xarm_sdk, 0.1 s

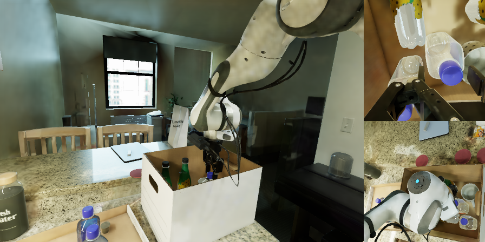R 545 10 178, 0 1 -100, 99 -17 0, 60. Camera -7 479 549, 86 -48 -19, -48 -87 4
arm.set_servo_cartesian([544.8, 10.5, 177.9, -179.8, -0.4, 80.2])
arm.set_gripper_position(582)

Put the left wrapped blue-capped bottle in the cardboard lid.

arm.set_servo_cartesian([551.5, 8.3, 170.8, -179.9, 0.2, 80.2])
arm.set_gripper_position(578)
